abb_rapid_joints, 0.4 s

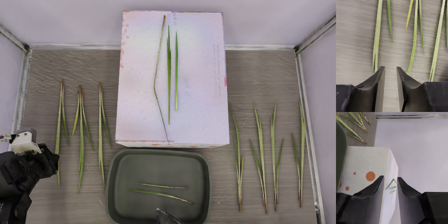R joints 75 54 36 9 15 -84, 163 8 273, 49 86 -15, 14 10 99, 21. L joints 12 72 50 -29 4 -1, 309 357 123, 62 7 -78, 18 -98 6, 17. Camera 298 -5 851, 21 -2 -98, -1 -100 2
T_ROB_R: MoveAbsJ [74.6,54.3,35.6,9.4,15.2,-83.7], vmax, fine, tool0;
T_ROB_R: g_MoveTo 21.3;
T_ROB_L: MoveAbsJ [11.8,72.0,49.9,-29.0,3.7,-0.8], vmax, fine, tool0;
T_ROB_L: g_MoveTo 17.2;

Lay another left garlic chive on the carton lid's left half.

T_ROB_R: MoveAbsJ [74.8,55.1,36.3,9.7,15.9,-83.1], vmax, fine, tool0;
T_ROB_R: g_MoveTo 21.9;
T_ROB_L: MoveAbsJ [20.4,72.0,40.4,-15.0,11.6,11.2], vmax, fine, tool0;
T_ROB_L: g_MoveTo 16.7;
